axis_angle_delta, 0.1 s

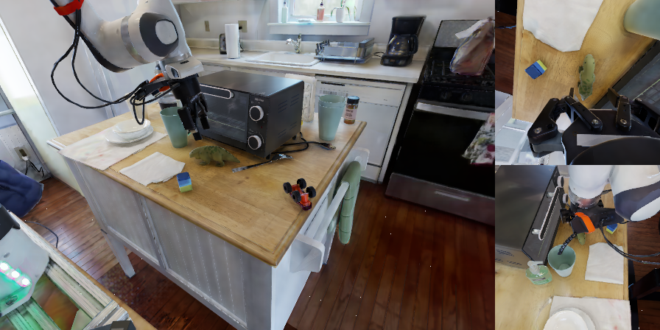R 508 -77 103, 8 -20 -98, 93 37 0, 72. Camera 12 -551 413, 71 46 -54, 52 -85 -4

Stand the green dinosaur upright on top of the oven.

position: 0.4 -1.1 -4.6; rotation: 0.18 -0.01 -0.98 1.5; gripper: 7.2
